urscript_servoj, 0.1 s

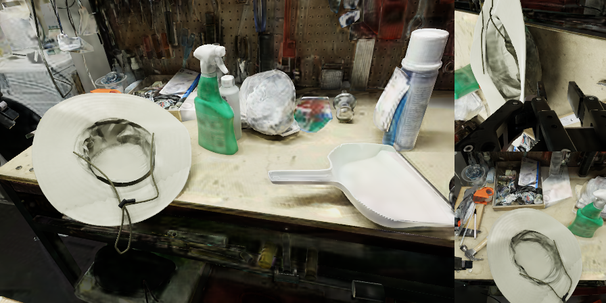R joints -37 -45 65 -153 -4 128 17, 385 40 165, 17 -65 -74, -1 75 -66, 30. Camera -21 -613 430, 77 28 -57, 28 -95 -9
servoj([-0.6433, -0.7889, 1.1274, -2.6706, -0.0754, 2.2350, 0.2923])
rq_move(168)

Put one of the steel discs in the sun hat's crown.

servoj([-0.4879, -0.6892, 0.9261, -2.6836, -0.0205, 2.3265, 0.2295])
rq_move(169)
